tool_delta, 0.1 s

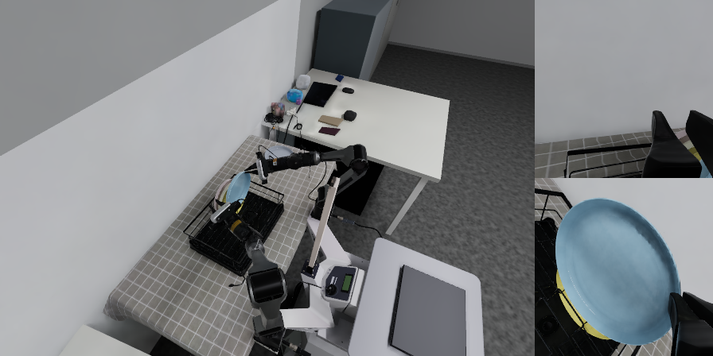R -83 823 801, -91 41 10, -20 -64 74, 2. L -201 814 608, -70 5 71, 70 -18 69, 26. Camera 1101, 1 73 68, 100 -1 0

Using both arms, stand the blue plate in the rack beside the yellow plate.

R492491504500499498498 L500500500500500500501
